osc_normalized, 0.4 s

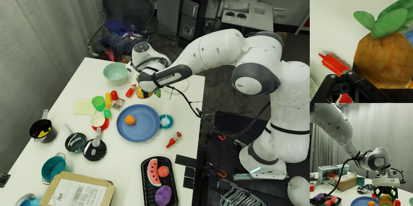R 636 -199 133, 4 -11 -99, -45 89 -12, 76. Camera 403 452 975, 15 -57 -81, -97 -25 0

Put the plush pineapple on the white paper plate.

[-0.149, -0.328, 0.044, 0.031, 0.006, 0.002, 0.18]
